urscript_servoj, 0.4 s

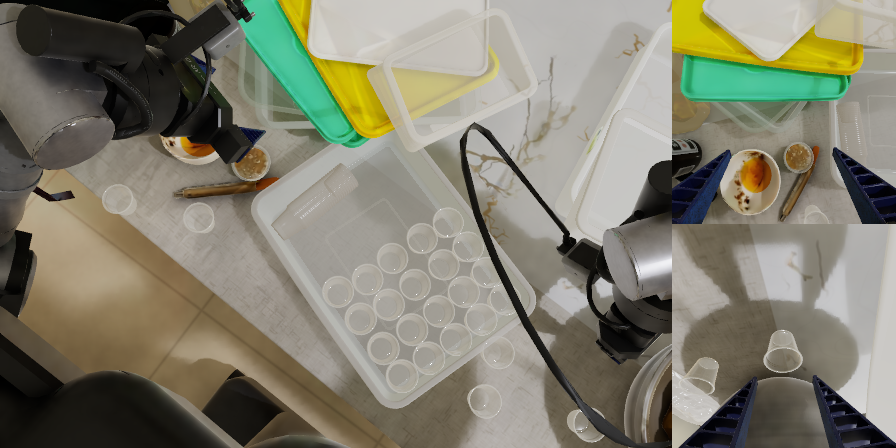R joints -77 -43 70 -77 -68 96 -118, 424 -246 69, -3 -29 -96, 98 -18 2, 57. L joints -3 38 27 -139 52 102 87, 340 326 166, 55 -13 -82, -25 -97 -2, 103. Camera 173 41 821, 18 14 -97, 61 -80 0
servoj([-1.3462, -0.7560, 1.2205, -1.3387, -1.1945, 1.6821, -2.0606]) # right
rq_move(115) # right
servoj([-0.0439, 0.6638, 0.4698, -2.4345, 0.9123, 1.7806, 1.5131]) # left
rq_move(0) # left

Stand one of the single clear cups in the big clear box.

servoj([-1.3061, -0.7271, 1.2524, -1.3112, -1.1471, 1.6229, -2.0500]) # right
rq_move(138) # right
